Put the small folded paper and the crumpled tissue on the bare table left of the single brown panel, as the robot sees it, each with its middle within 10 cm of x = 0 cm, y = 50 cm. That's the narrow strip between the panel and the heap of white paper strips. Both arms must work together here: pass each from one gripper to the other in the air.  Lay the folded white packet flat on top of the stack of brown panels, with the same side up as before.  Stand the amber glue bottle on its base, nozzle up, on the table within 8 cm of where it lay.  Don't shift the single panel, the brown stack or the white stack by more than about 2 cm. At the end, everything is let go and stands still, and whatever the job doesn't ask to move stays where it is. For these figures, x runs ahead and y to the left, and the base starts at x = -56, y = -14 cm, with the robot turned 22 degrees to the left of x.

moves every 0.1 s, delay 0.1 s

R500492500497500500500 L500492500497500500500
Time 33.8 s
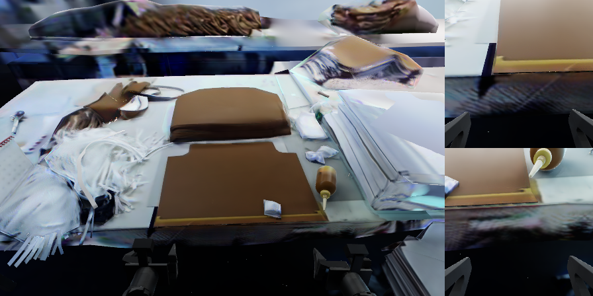C540 R577660322501537593600502498089e567645164 L453657325502538592600499498089e457645167 E500540

R500483500494500499500 L500486499494500500500
R499465501490500499500 L500468500490500500500
R500452503488500499500 L500456501487500501500
R501442504487500499500e567510541 L499450500485500502500e387500545
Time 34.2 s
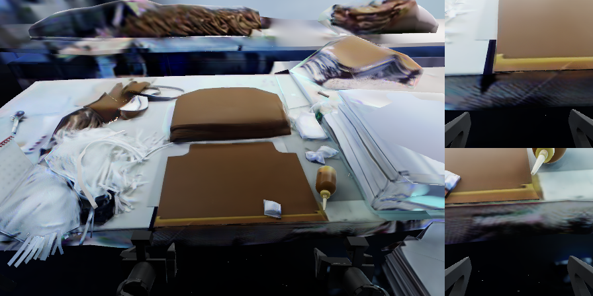C540 R576652321501552585600502498089e571646168 L453649323503553585600499498089e453646171 E500540

R501460504493500499500e577503531 L499463505493500501500e384493535
R501460500487498497500e660480554 L500464500486501502500e327472558
R501450497481497497500e686461584 L499453496478502503500e308455589
R501435497479494498500e684441592 L498437496478506501500e311435594
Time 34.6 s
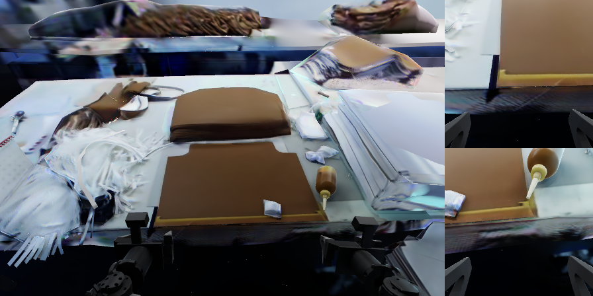C540 R577643323501556583600505495089e586647177 L453640326502554584600496500089e438646180 E500540

R501439495479495496500e659435584 L499441494478505503500e337430585
R501449492477496493500e633430572 L498452490476504505500e362425572
R502464490478496492500e612430560 L498466488475503507500e387428560
R504462489479493493500e603426555 L496465487477507506500e392421557
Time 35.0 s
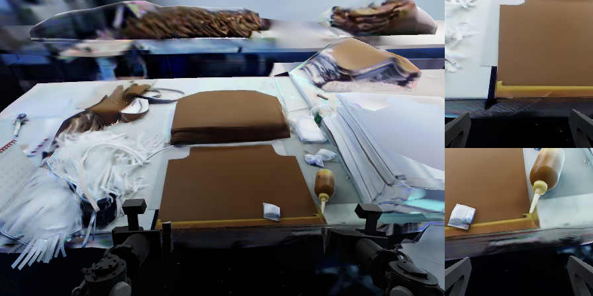C540 R579632325497561579600508497089e612640187 L456629326503559581600492501089e423640188 E500540

R505473489481494493500e578434542 L495476488479505507500e417429544
R506482491484496493500e554443530 L493485489482503507500e441439532
R505490494487499493500e531453519 L495493492484500508500e465449521
R505477498492496497500e528452515 L494481496490504503500e467448518
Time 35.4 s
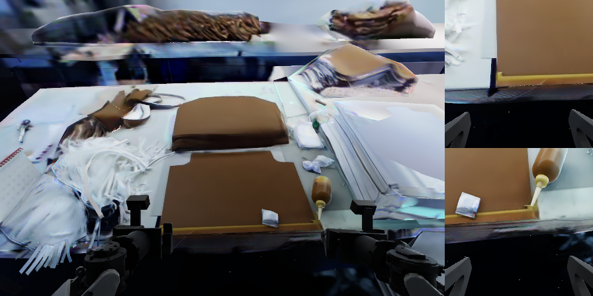C540 R577636323498572569600504498089e623636195 L455633325505571571600495497089e403635199 E500540

R503477500496498499500 L495481500494502501500
R502481501497500498500 L494485502496499503500
R501488502496503496500 L498493501497497503500
R496494499496502499500 L503497499495496501500
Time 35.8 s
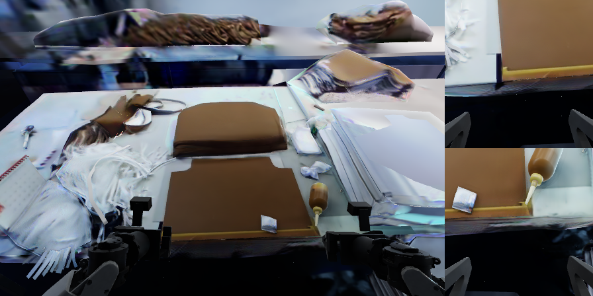C541 R577644323498577563600502500089e628634198 L452640324503576564600498497089e397632201 E500540

R498483499495501498500 L501488499496499500500
R500483500496500499500 L500488499495498501500
R501479500495500498500 L498483499496500500500
R502483501496501499500 L499488500495499502500
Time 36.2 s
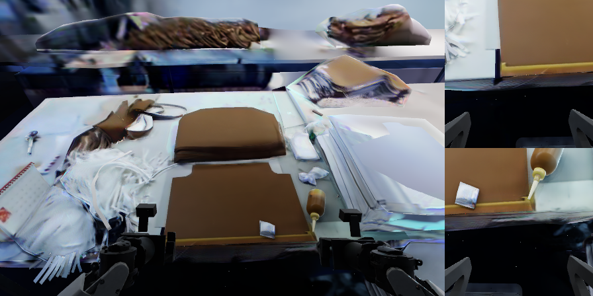C541 R577650327500580560600502499089e626634202 L453646328503579561600498498089e399633205 E500540

R500487501 L501491500496499501500
R499491501 L499495500498499502500
R499493500e498498500 L499496500e501497499
R500495501e498505500 Le500503500
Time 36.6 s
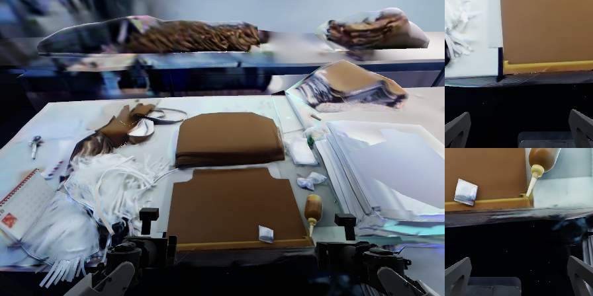C540 R579659326500582557600501499089e629639202 L455655328501581558600499499089e403638204 E500540

R500497501e498506500 Le500505500
R500498501e498506500 Le500505500
R500497500e499506500 Le500505500
R500498500e499506500 Le499505500
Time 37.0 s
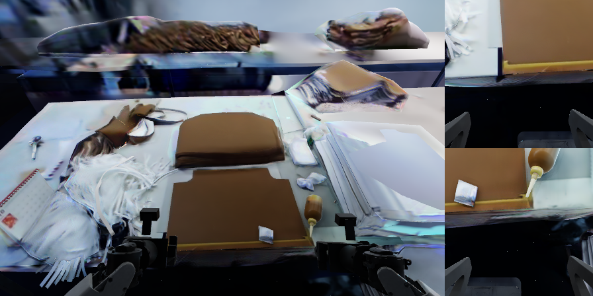C540 R579660326500582557600501499089e629639203 L455656327502581558600499498089e403638205 E500540

Re499506500 Le499504500
B505500500
B510500501
B515499501
B518499501
B520499500
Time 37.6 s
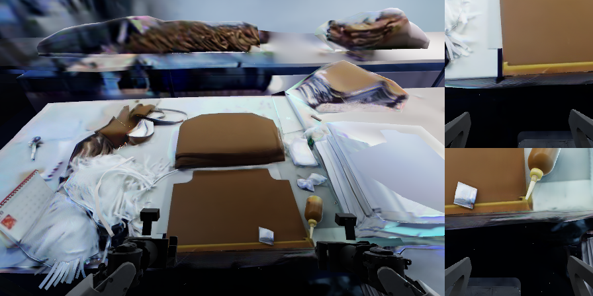C540 R580657325501582557600501498089e628637200 L455654326501581558600499498089e403636203 E500540

B520499500
B520498501
B520498501
B520498501
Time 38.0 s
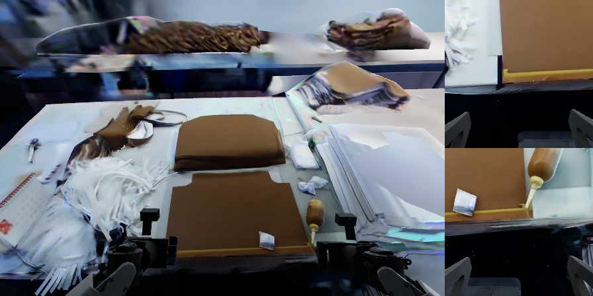C541 R579659324500582557600501498089e627639200 L454656325501581558600499498089e402638202 E500540

B520498500
B520498500
B520498501
B520498501
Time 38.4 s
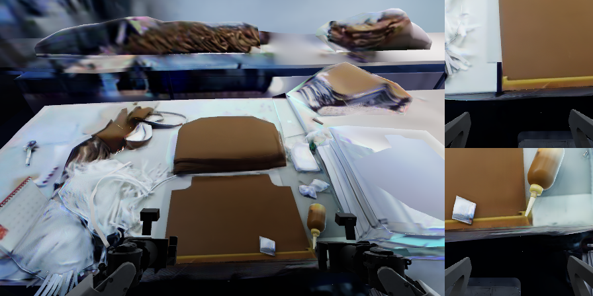C540 R577659321500582557600501498089e626639197 L453656322501581558600499499089e401638199 E500540

B520498501
B520498501
B520498501
B520498501
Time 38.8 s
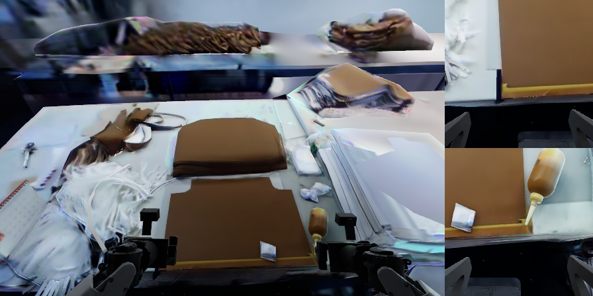C540 R579658326501582557600501497089e627637201 L455654329502581558600499498089e402636206 E500540

B520498501
B520498501
B520498501
B520498501
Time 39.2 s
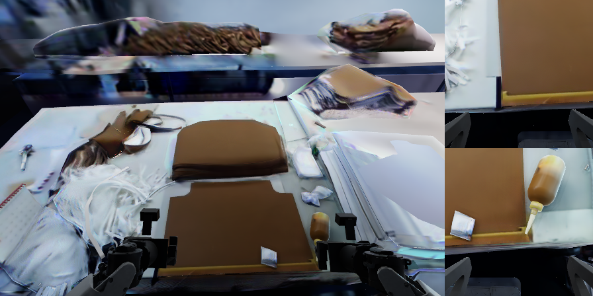C540 R577656323500582557600501498089e626636199 L452653324501581558600499499089e400635201 E500540

B520498501
B520498501
B520498501
B520498501
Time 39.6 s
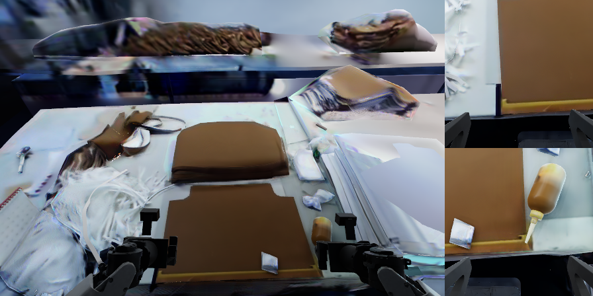C541 R577659324501582557600501497089e624638199 L452655326502581558600499498089e399637204 E500540

B520498501
B520498501
B520498501
B520499501
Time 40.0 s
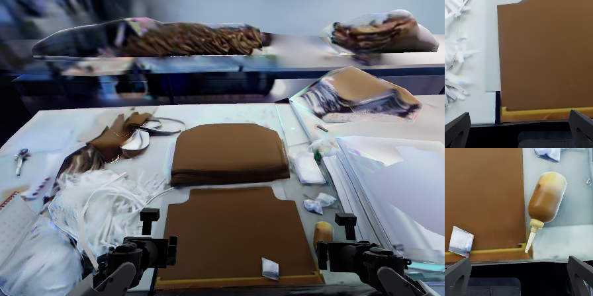C540 R579660323501582557600501498089e627639198 L455656324502581558600499498089e402638202 E500540

B521499501
B521499501
B521498501
B520498501
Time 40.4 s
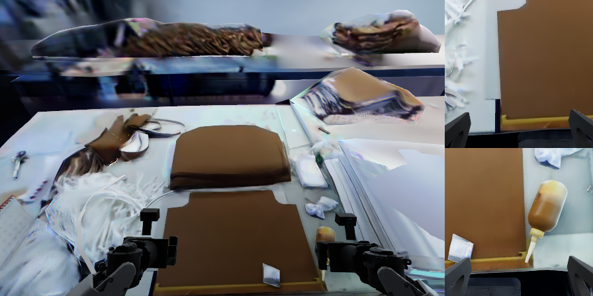C540 R574660327501582557600501498089e622640203 L449657329501581558600499498089e397639206 E500540

B520498501
B520498501
B520498501
B520498501
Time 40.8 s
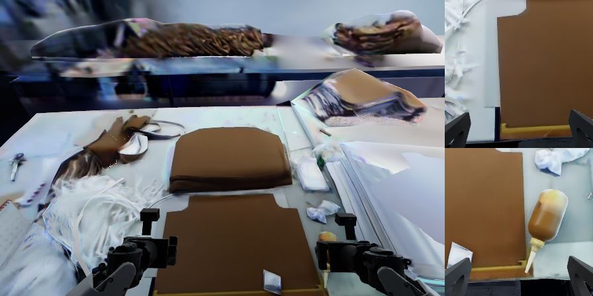C540 R576660318501582557600501497089e624640193 L452657321502581558600499497089e399639199 E500540

B520498501
B520498501
B520498501
B520498501
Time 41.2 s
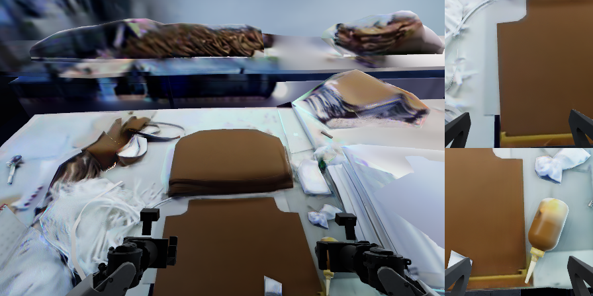C540 R581660324500582557600501498089e630639200 L457657325501581558600499498089e404638202 E500540

B520498501
B520498501
B520498501
B520498501
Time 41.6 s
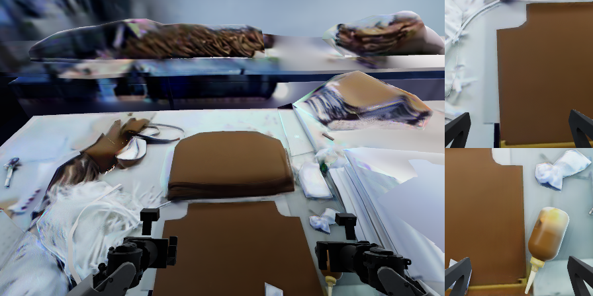C539 R578657324501582557600501498089e626637200 L453654327502581558600499498089e400636204 E500540

B520498501
B520498501
B520498501
B520498501
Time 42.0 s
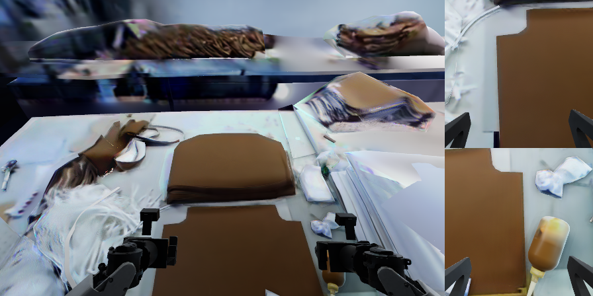C541 R581658323501582557600501497089e628637198 L457654325502581558600499497089e403636203 E500540

B520498501
B520498500
B520498501
B520498501
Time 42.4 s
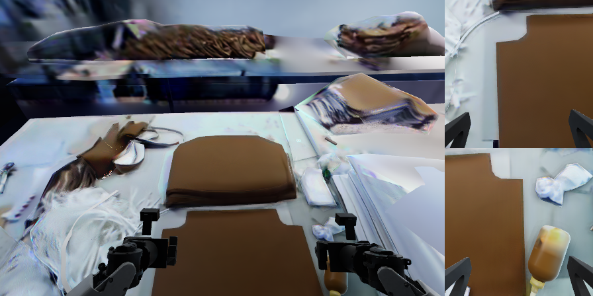C540 R577658326501582557600501498089e625638202 L452655328502581558600499498089e399637206 E500540

B520498501
B520498501
B520499501
B520499501
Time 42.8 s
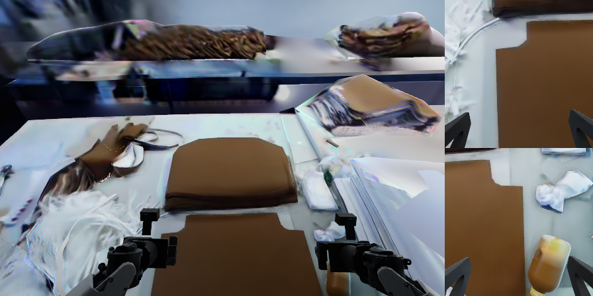C540 R577659325501582557600501498089e625638201 L453655327502581558600499498089e400637204 E500540

B520499501
B520498501
B520498501
B520498501
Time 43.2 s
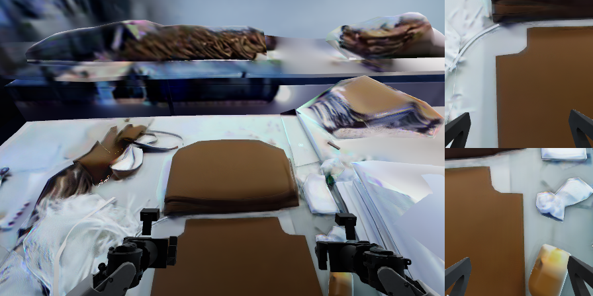C541 R577654326501582557600501498089e626634201 L453651327502581558600499498089e401633205 E500540

B520498501
B521498501
B521498501
B521498501
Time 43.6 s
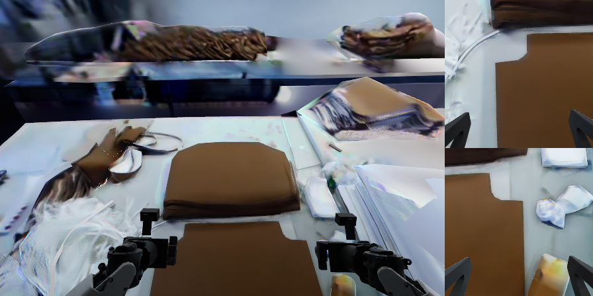C540 R577661323501582557600501497089e624640199 L453657326502581558600499497089e399639203 E500540

B520498501
B520498501
B520498501
B520498501
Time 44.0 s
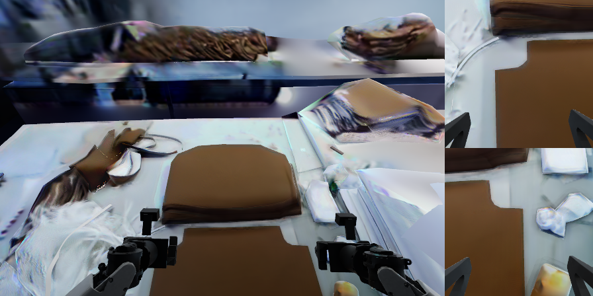C540 R578659324501582557600501497089e625638199 L453655326502581558600499497089e400637204 E500540

B520498501
B520498501
B520498501
B520498501
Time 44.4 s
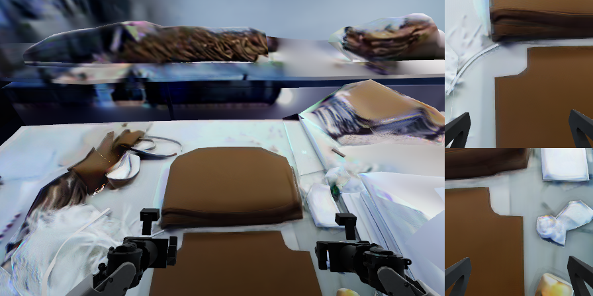C540 R577658323501582557600501498089e626638198 L453655325502581558600499498089e401637202 E500540

B520498501
B520498501
B520498501
B520498501
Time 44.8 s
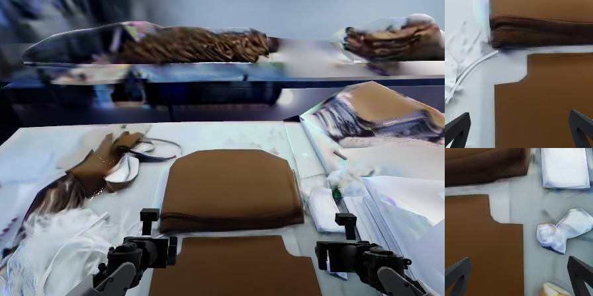C540 R580657325500582557600501499089e629636201 L455653326501581558600499499089e404635202 E500540

B520498501
B520498501
B520498501
B520498501
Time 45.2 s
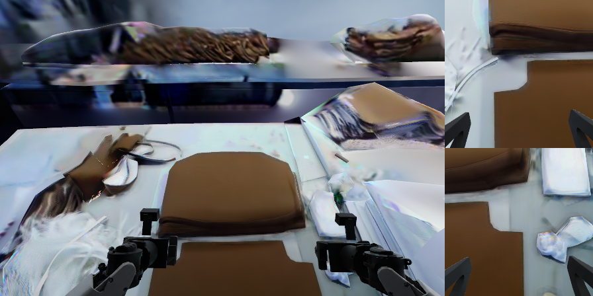C541 R581661323502582557600501496089e627640198 L456658327503581558600499496089e402639205 E500540

B520499501
B520499501
B520498500
B515499500
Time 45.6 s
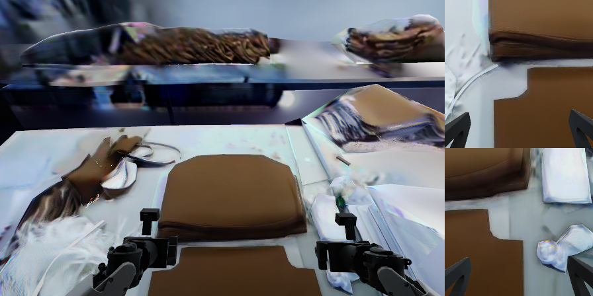C540 R579658329500582557600501499089e629637205 L455654329501581558600499499089e404636205 E500540

B510499500
B506499500
hold
E499590
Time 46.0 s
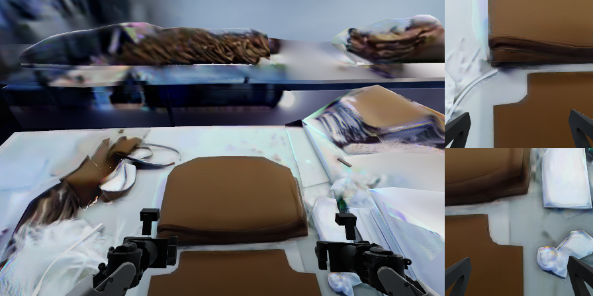C540 R578658324501582557600501498089e626637200 L454655325501581558600499498089e401636202 E500544

E499590
E500551
E500506
hold
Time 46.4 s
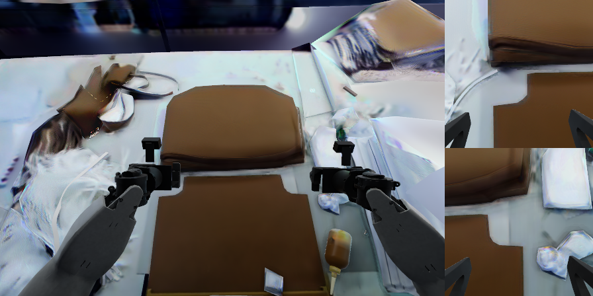C558 R581657323501582557600501498089e630636198 L457653324501581558600499498089e404635201 E500558

hold
R502500501499496499495
R504502501498493498495
R511504502497488495500e551462520
R516505503496484494500e562449527
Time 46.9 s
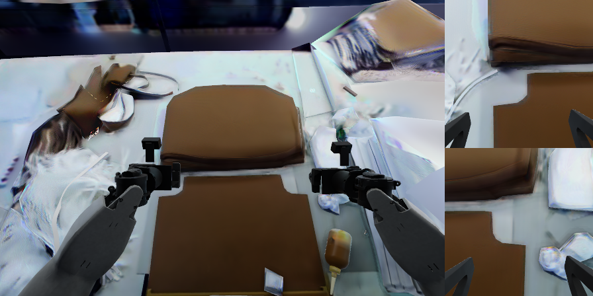C558 R580657322497583555600500506084e636631201 L457653324501581558600499498089e404635201 E500558

R519506504495480493500e568437532
R522508503494477492500e568429537
R525509504493475492500e565423540
R528509504492473491500e561419543
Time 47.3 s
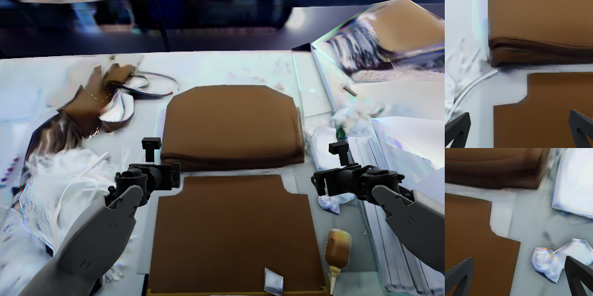C558 R582660322489586550597498525084e651618208 L457653324501581558600499498089e404635201 E500558

R531509505492472490500e555417544
R534509505492471489500e548418544
R537509506492470489500e540423542
R538508507492470489500e532432538
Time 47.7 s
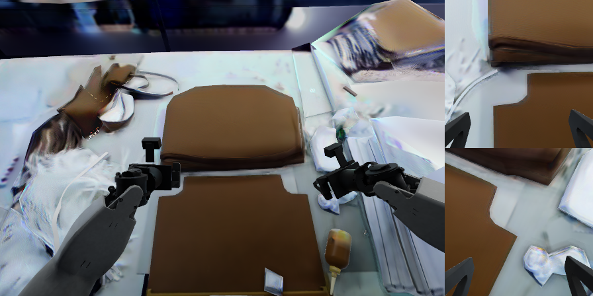C558 R584664322483589542589495546084e662604216 L457653324501581558600499498089e404635201 E500558

R539508506491469489500e525440535
R540509505490468488500e520447532
R541510505490467488500e516453531
R542510505489466488500e512459530
